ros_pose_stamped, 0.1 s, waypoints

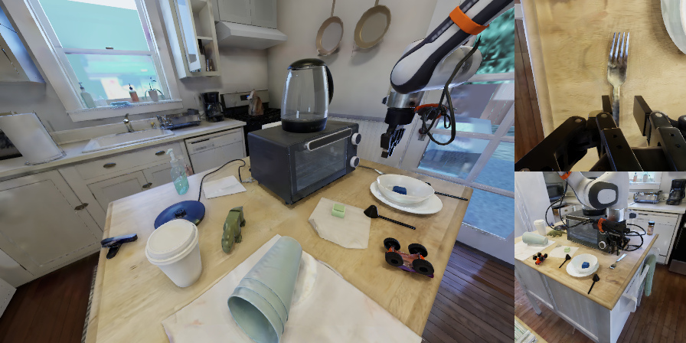R 528 -333 87, 0 0 -100, 10 100 0, 27. Camera 381 411 351, 71 -53 -47, -63 -77 -7
pose: {position: {x: 0.5277, y: -0.3332, z: 0.0865}, orientation: {x: 0.048, y: 0.999, z: -0.001, w: 0.000}}
gripper: {position: 0.0275}

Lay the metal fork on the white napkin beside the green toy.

pose: {position: {x: 0.5661, y: -0.3289, z: 0.0761}, orientation: {x: 0.049, y: 0.999, z: 0.001, w: -0.001}}
gripper: {position: 0.0278}
